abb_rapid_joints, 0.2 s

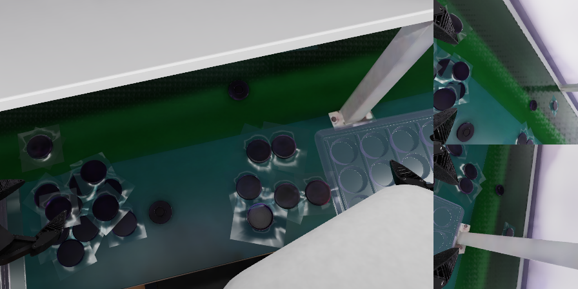R joints 57 -9 -48 -160 -29 45 33, 271 -326 241, 78 25 -57, 29 -96 -2, 92. L joints 24 20 37 -134 -13 36 -81, 346 349 205, 56 -50 -66, -73 -67 -11, 92. Camera 158 66 888, 29 -7 -95, -23 -97 0
T_ROB_R: MoveAbsJ [57.3,-8.6,-47.5,-159.6,-29.5,44.8,33.5], vmax, fine, tool0;
T_ROB_R: g_MoveTo 92.4;
T_ROB_L: MoveAbsJ [24.1,19.7,37.5,-134.2,-13.2,36.0,-81.0], vmax, fine, tool0;
T_ROB_L: g_MoveTo 92.4;

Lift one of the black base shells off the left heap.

T_ROB_L: MoveAbsJ [18.3,27.3,23.6,-130.6,-21.0,31.6,-83.4], vmax, fine, tool0;
